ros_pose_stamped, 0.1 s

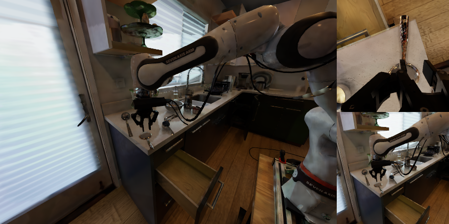R 646 296 92, -1 0 -100, 40 92 0, 32. Camera 234 582 377, 62 -69 -37, -74 -67 1
pose: {position: {x: 0.6463, y: 0.2961, z: 0.0918}, orientation: {x: -0.204, y: -0.979, z: 0.001, w: 0.005}}
gripper: {position: 0.0318}

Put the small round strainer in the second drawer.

pose: {position: {x: 0.6454, y: 0.2951, z: 0.0899}, orientation: {x: -0.200, y: -0.980, z: 0.001, w: 0.004}}
gripper: {position: 0.0358}
